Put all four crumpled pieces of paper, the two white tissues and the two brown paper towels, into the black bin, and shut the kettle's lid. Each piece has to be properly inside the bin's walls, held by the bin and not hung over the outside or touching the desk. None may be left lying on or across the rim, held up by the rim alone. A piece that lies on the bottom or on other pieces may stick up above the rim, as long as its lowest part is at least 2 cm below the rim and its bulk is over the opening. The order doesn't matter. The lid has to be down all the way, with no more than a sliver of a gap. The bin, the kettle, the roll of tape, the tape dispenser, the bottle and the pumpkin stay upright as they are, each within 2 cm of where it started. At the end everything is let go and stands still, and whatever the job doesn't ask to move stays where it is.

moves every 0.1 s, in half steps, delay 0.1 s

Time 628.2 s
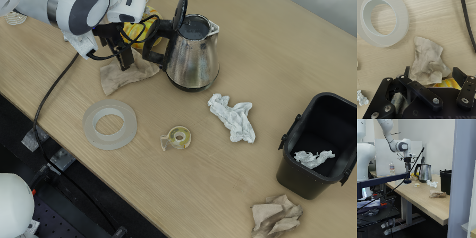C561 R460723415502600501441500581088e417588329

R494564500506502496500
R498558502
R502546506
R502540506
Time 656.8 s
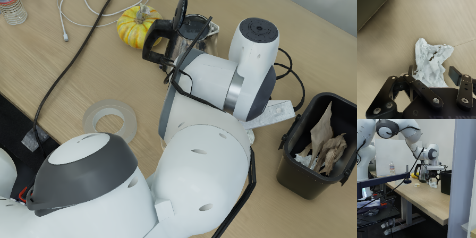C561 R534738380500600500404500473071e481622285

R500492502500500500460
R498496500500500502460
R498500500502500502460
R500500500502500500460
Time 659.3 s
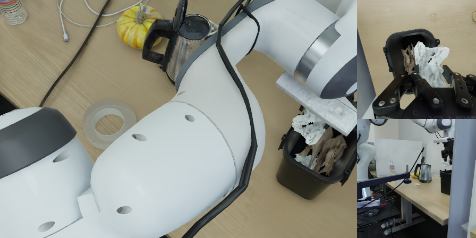C561 R567688355500600500429500570053e470608284

R523508485500506500490
R506500496
hold
hold
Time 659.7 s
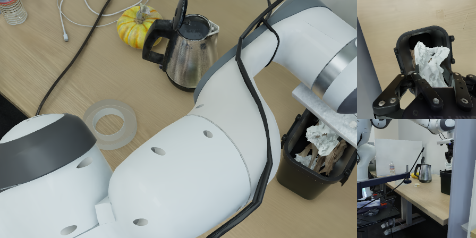C561 R572690351500600501432500574053e473611284

hold
R498520500
R498542502
R500558502
R504556502
R502544500
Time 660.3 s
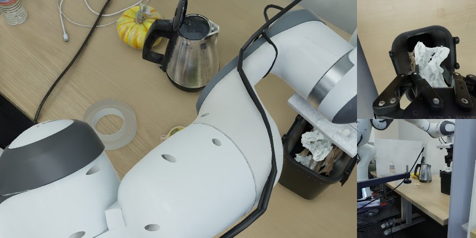C561 R572698352499600501432499573053e474613283

R502540500
R502534500
R502530500
R502522500
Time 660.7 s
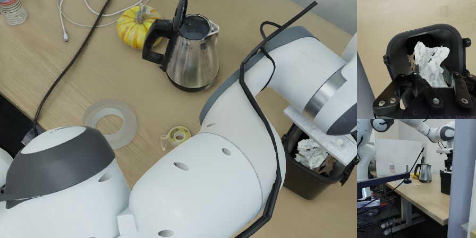C561 R572706351499600501432499574053e476615283

R502516502
R504508498498500498514
R506502496498500498514
R506500496500500498514
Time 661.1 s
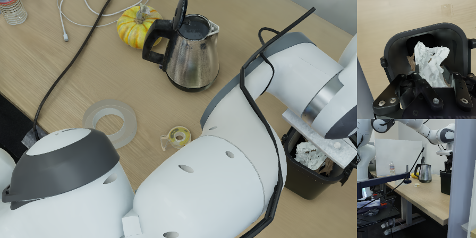C561 R572708351499600500432499573053e476616283

R504500498500500500508
hold
hold
hold
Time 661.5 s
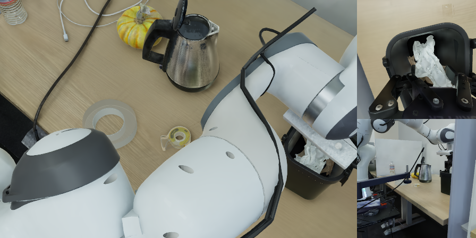C561 R573708351500600500432500574067e476616283

hold
hold
R500474500
R500448500
R486426505
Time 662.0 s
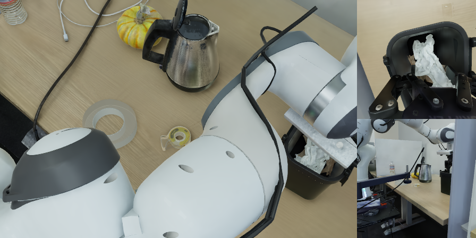C561 R573708351500600500432500573067e476616283

R470428511500504500500
R437442531500506500500
R414450544500508500500
R394460555498510500485
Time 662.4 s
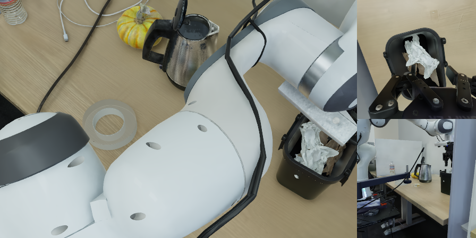C561 R565692356499600501434499575067e470608284

R396466555500512498485
R396474553500514498472e446456498
R396478553500514498482e446462498
R394480555500514500467
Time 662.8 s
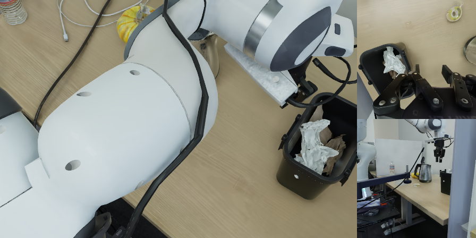C561 R544684368500600500441500581047e458598286

R394482557500514500476
R396480559500514500473
R398480559500514498483
R403482562500514498481
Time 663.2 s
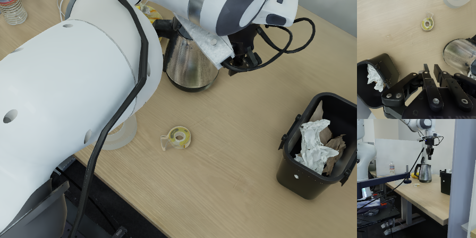C561 R522680381500600500449500586015e449592288

R405484566500514500488
R411482576500514500500
R417482580500514500500
R430484591498512500500
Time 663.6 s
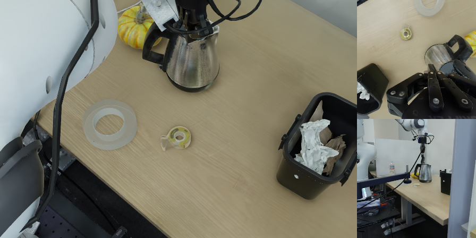C561 R505676394500600501457499590000e443588292

R444486601498512500500e437482611
R466500588498510500500e429486615
R484506549
R490516536
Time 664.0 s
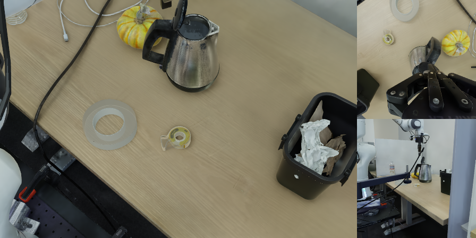C561 R492673415501600500464501593000e433585311

R499516524502502502500
R495530524500504500500
R497538514
R496532510
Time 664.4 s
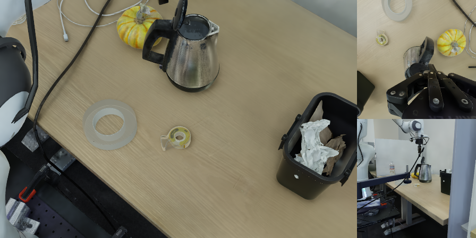C561 R490677420500600500466500594000e437587314

R502516502
R506498496
hold
R498502498
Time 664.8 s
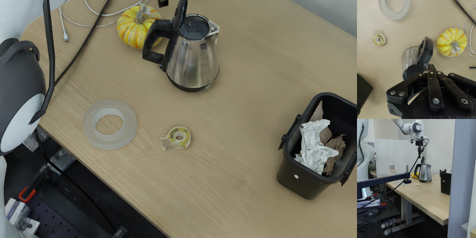C561 R490680421500600501466499594000e440588314

R500504498
hold
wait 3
R530502495
R560504489
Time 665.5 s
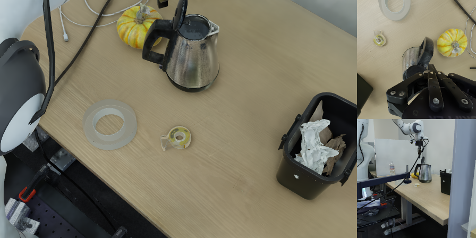C561 R491680421500600500466500594000e441588314

R550504494
R540512496
R538514496
R546524496
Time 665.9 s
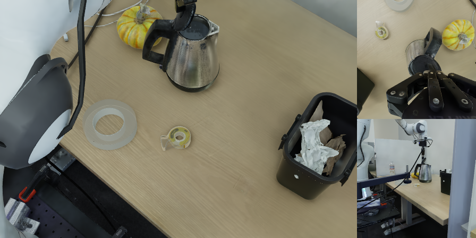C561 R501682419500600500466500594000e447591313

R544532496
R524520501
R514516501
R514516501
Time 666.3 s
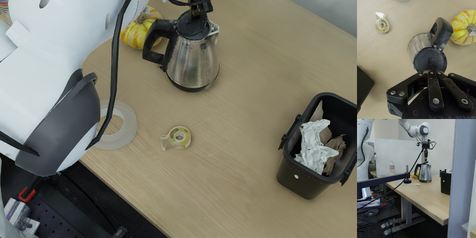C561 R508687418500600500466499594000e454595314

R514520499
R510520502
R506514502
R504514502
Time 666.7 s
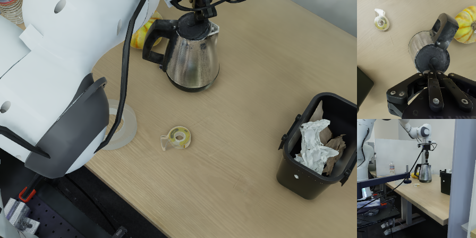C561 R510690418500600500466500594000e456596314

R502514502
R502512500
R500510502
R500510502
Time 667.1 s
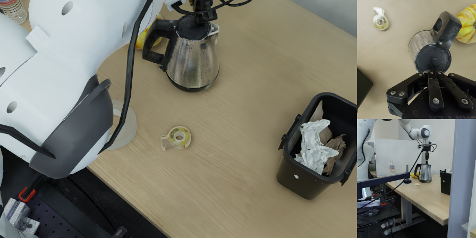C561 R511693418500600500466500594000e457597314

R500512502
R500512500
R500508500
R500506500
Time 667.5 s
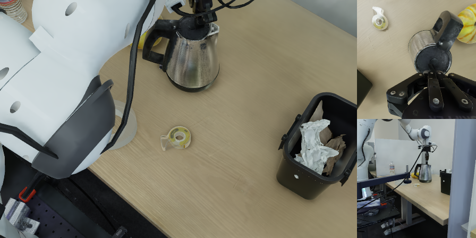C561 R511694418500600500466500594000e457597314

R500506500
R500506500
R500506500
R500506500
R500506500
R500506500
R500506500
R500506500
R500506500
R500506500
R500506500
R498474498
R496440496
R485414483500500500540
R475414471498500500540
R468432461498500502540
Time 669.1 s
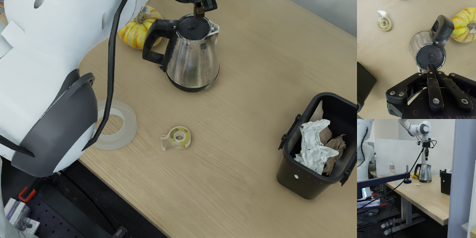C561 R509682417501600500467500594007e451593313

R466436457500500502540
R479460473500500502540
R489488488500500500540e482492493
R494506504500498502540
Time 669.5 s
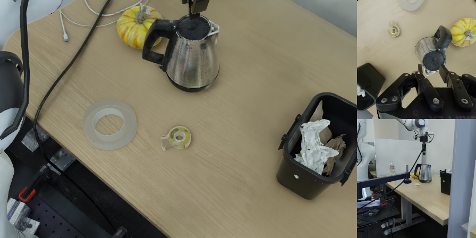C561 R504672411501600500467501594046e437587312

R504502498502500502536
R500496500500500500526
R494494502500500500516
R498498500500500500507
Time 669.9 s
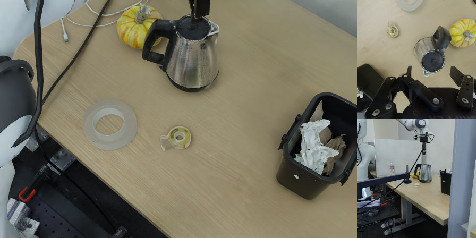C561 R504672411500600500467500594084e439587310

hold
hold
hold
hold
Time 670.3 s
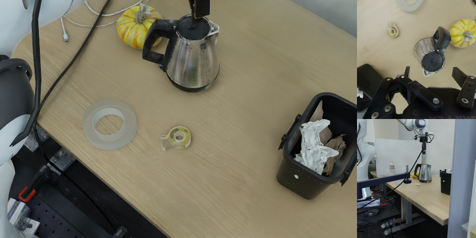C561 R504672411500600500467500594087e439587310

hold
hold
hold
hold
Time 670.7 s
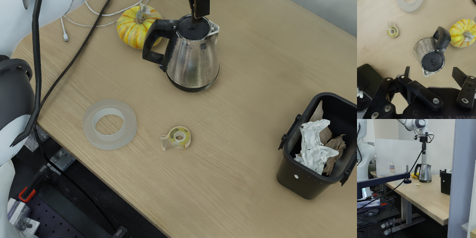C561 R504672411500600500467500594087e439587310

hold
hold
hold
hold
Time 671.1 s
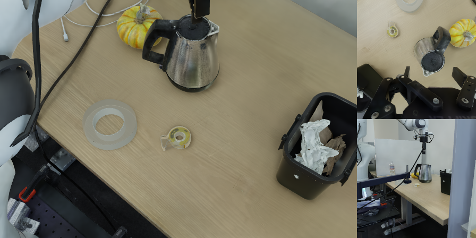C561 R504672411500600500467500594087e439587310

hold
hold
hold
hold
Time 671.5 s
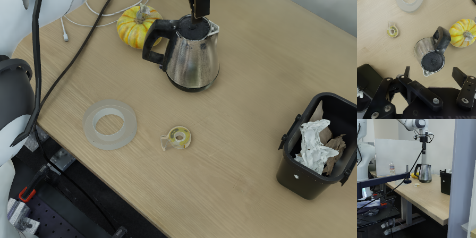C561 R504672411500600500467500594087e439587310

done
